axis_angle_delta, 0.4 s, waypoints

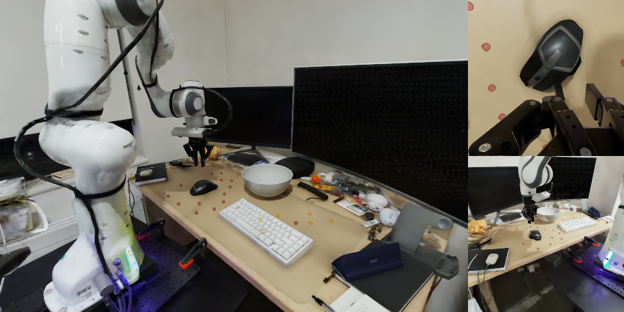R 484 141 121, -2 -1 -100, -26 96 0, 30. Camera -217 -560 503, 76 56 -34, 58 -81 -4

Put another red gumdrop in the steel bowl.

position: -3.7 9.9 -7.3; rotation: 0.44 -0.82 -0.35 1.5; gripper: 3.1
